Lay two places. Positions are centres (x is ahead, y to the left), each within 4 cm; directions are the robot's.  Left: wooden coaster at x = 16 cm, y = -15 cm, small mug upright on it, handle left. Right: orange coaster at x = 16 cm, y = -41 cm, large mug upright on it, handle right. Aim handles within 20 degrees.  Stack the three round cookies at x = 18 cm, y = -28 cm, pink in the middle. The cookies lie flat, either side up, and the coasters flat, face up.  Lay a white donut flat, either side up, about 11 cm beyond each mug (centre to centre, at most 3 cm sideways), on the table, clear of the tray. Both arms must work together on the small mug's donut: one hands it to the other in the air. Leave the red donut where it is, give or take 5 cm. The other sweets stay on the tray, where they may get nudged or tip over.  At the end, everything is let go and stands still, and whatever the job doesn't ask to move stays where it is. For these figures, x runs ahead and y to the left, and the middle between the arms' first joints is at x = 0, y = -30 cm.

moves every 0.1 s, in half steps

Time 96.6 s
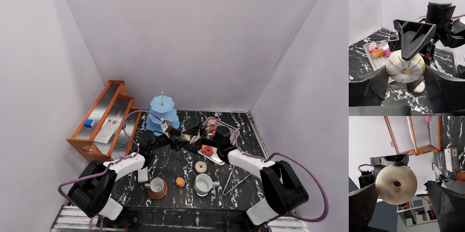C547 R516656349407513535503596473091 L522652350593489536533482408066

R504500503 L496502500
L496504497
L498504496
L498504496
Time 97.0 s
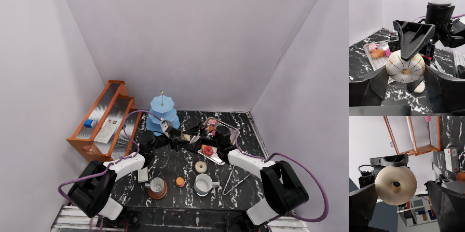C547 R516656349407513535503596473091 L522652350593489536533482407066

L498504496
R516504496503494501500 L498504496
R529508495502490499500 L498504496
R570526508502494492500 L490534494490500515490
R605546523501500486500 L479564491478496528490
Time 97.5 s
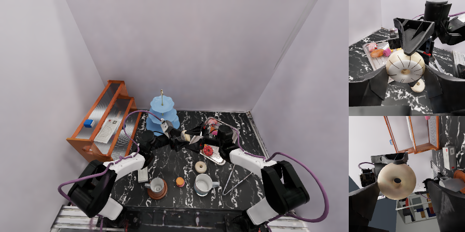C547 R522657350407514534505597474091 L522653350593491535533482407066

R621564514509508461500 L458592482467492548490
R621572493516512441500 L440608469458488561490
R607564458523510421500 L421620459450484572490
R604548435532508408500 L410624455448480580490
